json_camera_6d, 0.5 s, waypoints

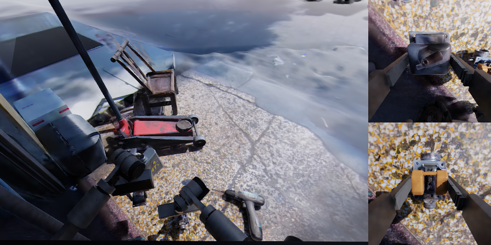R -20 398 788, -3 51 86, 98 -15 12, 46. L -197 326 763, 2 71 70, 98 -15 12, 58. Base. Camera 941, -2 -71 -70
{"right": {"position": [-0.020, 0.398, 0.788], "rotation": [-0.195, -0.847, 0.495, 0.980, -0.154, 0.123], "gripper": 0.046}, "left": {"position": [-0.197, 0.326, 0.763], "rotation": [-0.194, -0.687, 0.700, 0.981, -0.150, 0.124], "gripper": 0.058}, "base": [0.000, 0.000, 0.000]}

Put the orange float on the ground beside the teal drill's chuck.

{"right": {"position": [0.036, 0.361, 0.776], "rotation": [-0.206, -0.848, 0.487, 0.978, -0.161, 0.133], "gripper": 0.032}, "left": {"position": [-0.198, 0.326, 0.763], "rotation": [-0.195, -0.687, 0.700, 0.981, -0.150, 0.126], "gripper": 0.035}, "base": [0.000, 0.000, 0.001]}
